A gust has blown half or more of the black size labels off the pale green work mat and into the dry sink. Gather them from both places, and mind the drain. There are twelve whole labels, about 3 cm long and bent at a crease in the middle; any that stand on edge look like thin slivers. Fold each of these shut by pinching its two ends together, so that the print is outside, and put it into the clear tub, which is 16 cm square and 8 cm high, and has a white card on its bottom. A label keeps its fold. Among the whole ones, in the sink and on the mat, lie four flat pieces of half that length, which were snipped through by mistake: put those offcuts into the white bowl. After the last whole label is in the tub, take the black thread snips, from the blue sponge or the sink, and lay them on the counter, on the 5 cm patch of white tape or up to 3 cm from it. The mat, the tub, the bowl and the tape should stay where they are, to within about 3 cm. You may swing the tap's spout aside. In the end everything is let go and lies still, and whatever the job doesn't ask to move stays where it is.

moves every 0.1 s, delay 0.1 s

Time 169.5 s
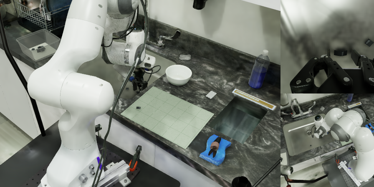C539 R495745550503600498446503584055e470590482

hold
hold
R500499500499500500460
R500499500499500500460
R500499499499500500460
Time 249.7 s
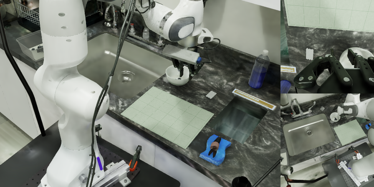C539 R545687501505600506416501555043e466558435

R506502410502494497500
R509501412502494497500
R514500414501494498500
R518499415500493498500
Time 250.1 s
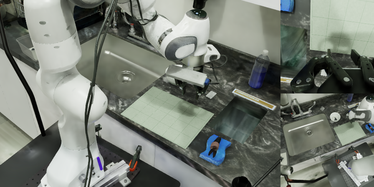C539 R547689473506600508413501550053e460555423

R523499416499493499500
R527499417498493500500
R531501419496495501500
R534502421495495503500
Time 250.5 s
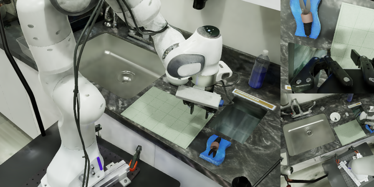C539 R552690448506599508410502544053e458555416

R533508434493497505500
R534515444492498506500
R529521463492499505500
R524524478493499505500
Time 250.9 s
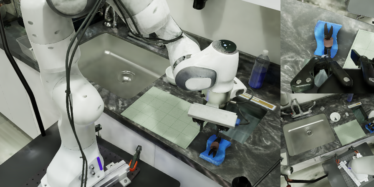C539 R557692429503600505409501541053e462556415

R519518489495500503500
R518510494497500502500
R517503497
R517499500
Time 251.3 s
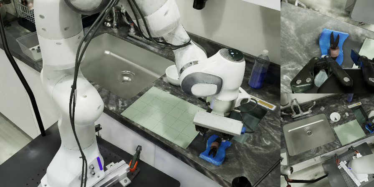C539 R559698424500600500408500540053e469557420

R515498500
R514499500
R512500500
R508501500
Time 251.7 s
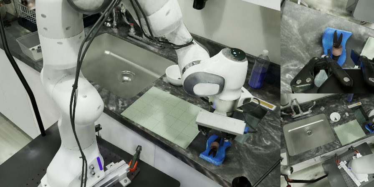C539 R561697424501600500409500540053e470557421

R504501500
hold
R498500501
R497499501
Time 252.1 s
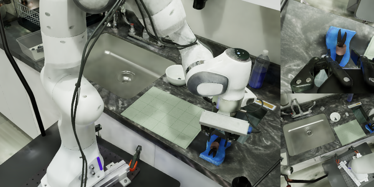C539 R563698424500600499409500541053e472558422

R497499500
R498498500
R498498500
R498498500
R498498500
R498498500
R498498501
R498499501
R498499501
R498500500
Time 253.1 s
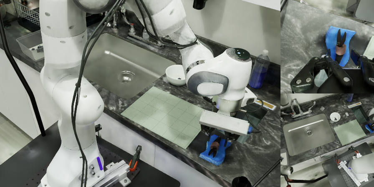C539 R563698424500600499409500541053e472558422

R498500500
R498501500
hold
hold
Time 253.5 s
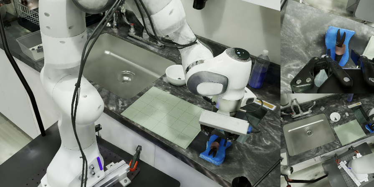C539 R563697424500600500409500541053e471558422

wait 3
R502505500500503499500
R503511500500505499500
R502515500500505499500
R502519500499504499500
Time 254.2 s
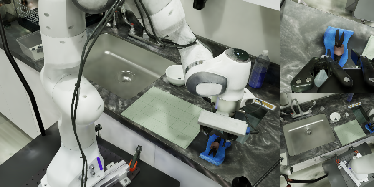C539 R562698425499600501409499542053e472558422

R502520499
R502519499
R503515499
R504511500
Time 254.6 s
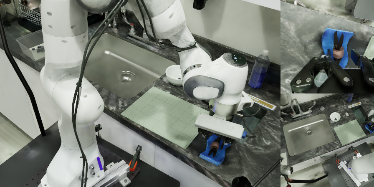C539 R561701425499600501410499544053e473559423

R505508500
R505506500
R505506500
R505506500
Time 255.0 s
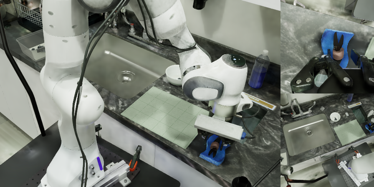C539 R561702424500600500411499545053e474559424

R504506500
R503505500
R503503499
R503501499
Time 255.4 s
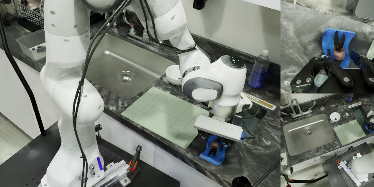C539 R561704425500600500411500545053e475559425

R503499498
R503498498
R502498499
R501498499
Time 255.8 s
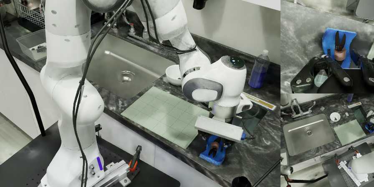C539 R562704425501600499411501545053e476560426

hold
hold
hold
hold
R499500500501500501460
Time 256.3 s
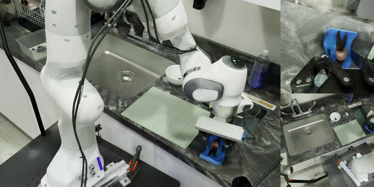C539 R562704424501600499411501545053e476560425

R499500500501500501460
R499500500500500501460
R499500500500500501462
R499500501500500501472
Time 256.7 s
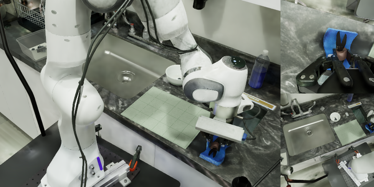C539 R562704424500600500411500545028e476560425

R499500501500500500473
R500500500500500500473
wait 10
R500493501
R500486501
R498473510
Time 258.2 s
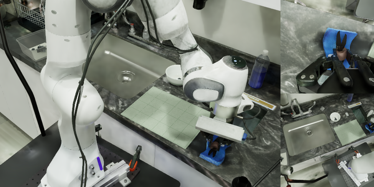C539 R562704425500600500410500545028e475559425

R495460519
R489464543500504500490
R484473566500506499490
R480487582500508499490
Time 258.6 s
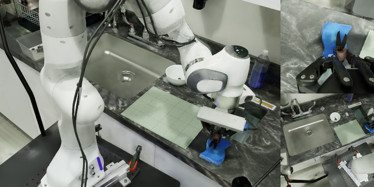C539 R562696431499600500411499545028e471558423

R477498588499509499490
R482505587499510500490
R491507584498511500490
R511508580498512500490
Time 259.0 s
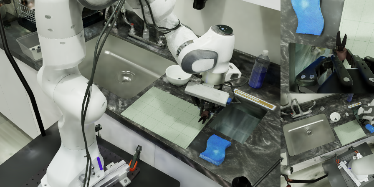C539 R557694457499600501414499551028e469558427

R528510580499512499490
R538512578498511500490
R543514577498510500490
R540519570497509501490
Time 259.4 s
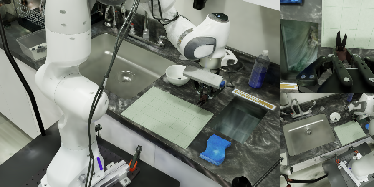C539 R562695481501600502419499558028e474561438

R537522564498507501490
R529528550498505501490
R523532537498504500490
R516529523498504500490
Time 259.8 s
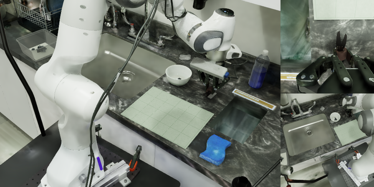C539 R571701498500600502421499562028e483570450

R511524515498503500490
R507514509499503500490
R505506506
R503501505
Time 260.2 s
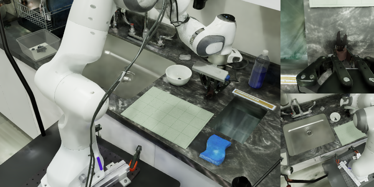C539 R574708502499600500422500562028e487575456

R502500504
R502501503
R501502502
R500502502
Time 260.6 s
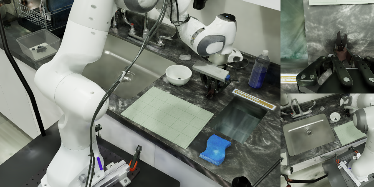C539 R575707503500600500423500564027e488576456

hold
hold
hold
R499500501500500500519
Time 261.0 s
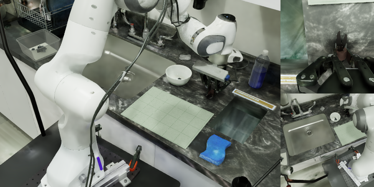C539 R575708503500600500424500564027e488576456

R499500501500500500519
R499499501500500500519
R500499500500500500511
R500490499
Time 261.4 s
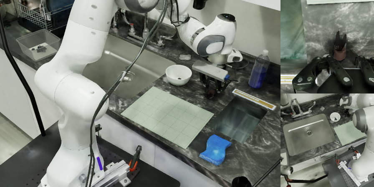C539 R574708503500600500424500564046e488576456

R500482498
R497465494
R493449490
R485446479
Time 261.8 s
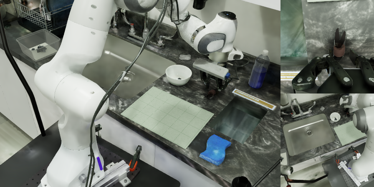C539 R575705505500600501424499565046e487575455

R478448470
R475462468
R473475468
R477487475
